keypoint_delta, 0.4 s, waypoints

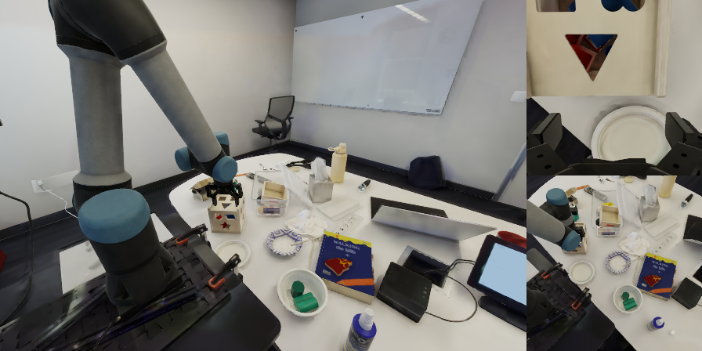R -165 488 708, 0 100 1, 100 0 -8, 83. Camera 663, -1 45 89, 100 2 0

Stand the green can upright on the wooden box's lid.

R505500520495500498505500501
